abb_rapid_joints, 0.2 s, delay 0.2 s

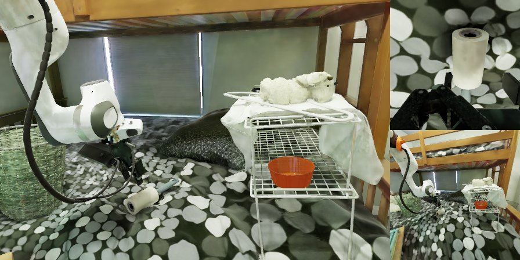R joints 41 20 -8 -137 -15 172 32, 465 315 128, 25 7 -97, -29 96 0, 66. Camera 208 -476 541, 52 80 -30, 83 -55 -5
MoveAbsJ [41.3,20.1,-7.9,-136.7,-15.2,171.7,31.8], vmax, fine, tool0;
g_MoveTo 66.4;

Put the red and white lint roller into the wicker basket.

MoveAbsJ [46.4,26.8,-13.9,-136.0,-19.1,181.0,35.6], vmax, fine, tool0;
g_MoveTo 88.0;
